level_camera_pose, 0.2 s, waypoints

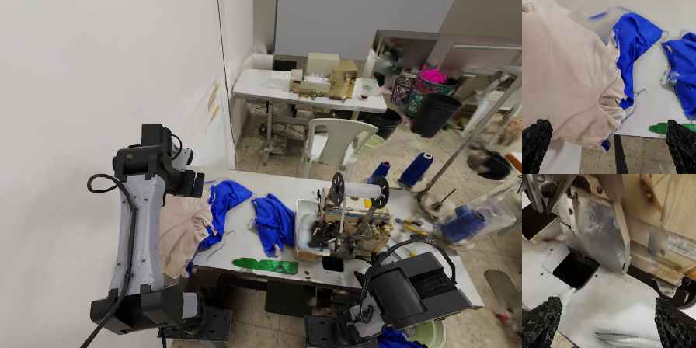R 368 749 278, -33 57 75, 92 1 39, 75. L -215 493 414, 1 87 49, 100 3 -6, 94. Camera 817, 1 72 69, 100 -2 0
R592687320467557575592501539075 L446623354501587549600503494094

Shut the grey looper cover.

R593687320468558575592501539076
